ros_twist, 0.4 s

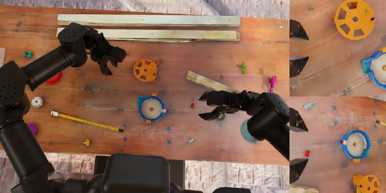R 340 -253 125, 0 42 -91, 100 0 0, 59. L 503 157 78, -7 -15 -99, -90 43 0, 36. Camera 141 -22 1122, 22 2 -97, 7 -100 0

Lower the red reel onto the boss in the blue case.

right_twist: {linear: {x: 0.000, y: 0.000, z: 0.000}, angular: {x: 0.00, y: 0.00, z: 0.00}}
right_gripper: {position: 0.060}
left_twist: {linear: {x: -0.028, y: 0.263, z: -0.013}, angular: {x: 0.32, y: -0.19, z: -0.42}}
left_gripper: {position: 0.036}
